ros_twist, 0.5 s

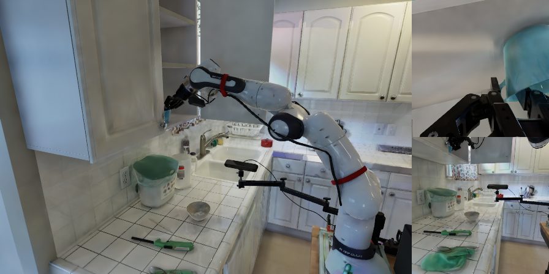R 867 -140 547, 72 14 -67, 2 97 23, 27. Camera 191 859 736, 39 -88 -27, -91 -41 0

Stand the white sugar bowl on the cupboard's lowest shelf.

twist: {linear: {x: -0.086, y: -0.012, z: 0.059}, angular: {x: 0.00, y: 0.01, z: 0.01}}
gripper: {position: 0.027}
